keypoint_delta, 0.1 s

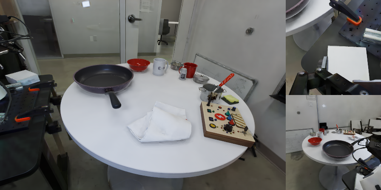R -569 250 618, 59 78 -19, -45 13 -88, 88. Camera 368, 3 52 86, 100 -6 0

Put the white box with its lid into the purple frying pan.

R500509500502499503498499495
